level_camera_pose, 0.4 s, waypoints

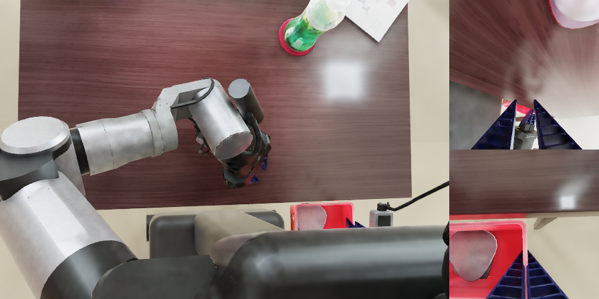R 474 896 -115, -2 85 52, 100 0 3, 5. L 232 838 1, 44 85 -29, 55 0 83, 28. Camera 865, 18 98 6, 98 -18 0
R618724221498585552600500503005 L558710250544585471555500583028

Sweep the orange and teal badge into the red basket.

R619724221498585552600500503000 L553710253545585472553500585027
